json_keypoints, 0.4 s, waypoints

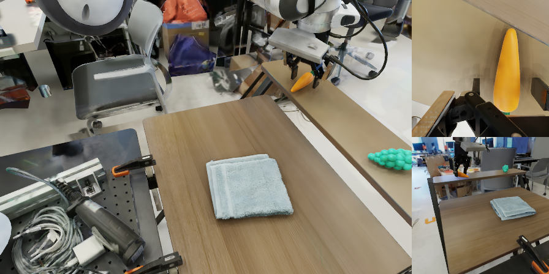R 813 228 129, 17 9 -98, -48 88 0, 64. Camera 364 -329 531, 20 70 -69, 96 -27 0
{"arm": {"points": [792.1, 217.1, 247.1, 832.8, 191.0, 129.4, 792.2, 264.7, 129.1]}}

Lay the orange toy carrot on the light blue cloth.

{"arm": {"points": [792.3, 218.6, 246.8, 834.0, 194.3, 129.4, 793.5, 266.7, 129.3]}}
